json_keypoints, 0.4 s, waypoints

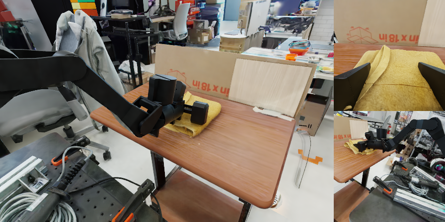R 639 -23 32, 94 18 -29, 19 -98 -1, 86. Camera 205 -332 341, 62 57 -53, 64 -76 -6
{"arm": {"points": [526.3, -45.0, 66.1, 629.3, 28.7, 32.1, 649.0, -75.4, 31.1]}}

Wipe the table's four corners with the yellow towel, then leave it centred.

{"arm": {"points": [524.5, -42.6, 78.7, 627.3, 31.0, 43.7, 646.8, -73.2, 42.2]}}
